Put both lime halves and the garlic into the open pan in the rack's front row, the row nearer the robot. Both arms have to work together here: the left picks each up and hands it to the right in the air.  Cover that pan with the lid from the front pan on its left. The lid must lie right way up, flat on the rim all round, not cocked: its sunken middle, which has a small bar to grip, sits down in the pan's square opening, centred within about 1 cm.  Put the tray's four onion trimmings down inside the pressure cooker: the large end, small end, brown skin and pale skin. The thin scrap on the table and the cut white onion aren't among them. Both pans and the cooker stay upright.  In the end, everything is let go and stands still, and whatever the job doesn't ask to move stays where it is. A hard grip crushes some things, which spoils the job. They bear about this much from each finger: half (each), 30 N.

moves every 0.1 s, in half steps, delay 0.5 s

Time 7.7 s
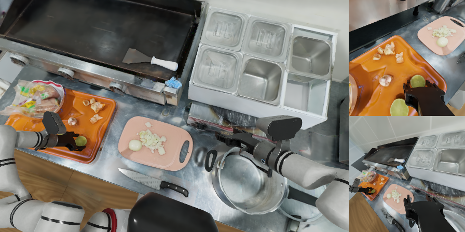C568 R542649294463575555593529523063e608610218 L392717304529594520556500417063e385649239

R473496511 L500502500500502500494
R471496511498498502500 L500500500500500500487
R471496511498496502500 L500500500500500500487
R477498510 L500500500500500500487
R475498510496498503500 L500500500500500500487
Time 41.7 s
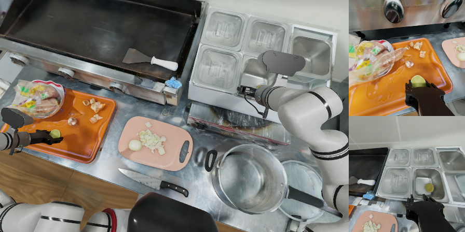C568 R563645331503582557598508484039e587599245 L371704307519592533587500450050e380640236

R479502496498496502500 L531502505507510495500
R477502496499496504500 L533504504507510495500
R479502494499496504500 L531502505507510495500
R479502494498496502500 L529502505507510495500
R481502495498496502500 L529502505505510495500
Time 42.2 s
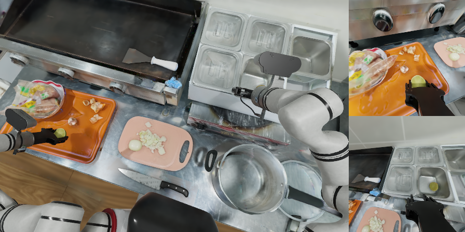C568 R558644329497583556599511488039e587600245 L378702308527589537580500440050e381642234

R479502496498496502500 L529504505505508495500
R479502496498496502500 L531502505507510495500
R479500496499496504500 L533502504507510495500
R481500495 L531502505507510495500
R481502495498496502500 L531502505507510495500
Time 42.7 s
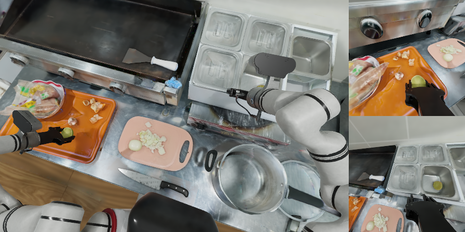C568 R553644328493583556599514491039e587600246 L385703309534585539574501433049e383645233

R479502496498494502500 L533502504505508493500
R485502496 L525502504503506495500
R485502496 L525500504506508497500
R483500495498498502500 L529498505507508495500
R481500495498496502500 L531496505507508495500
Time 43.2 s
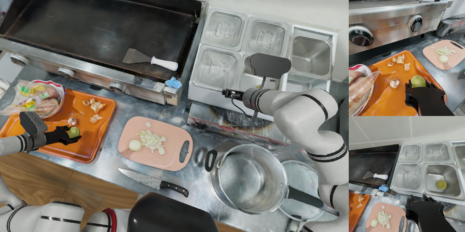C568 R549644327490583555598516494039e586600246 L392703310541582541568502427049e384648233

R481502495499496504500 L531496505505510495500
R481502495 L533496504505510495500
R481502495498496502500 L533496504507508495500
R483502497 L527498503505508495500
R483502497500496502500 L525494504505508495500
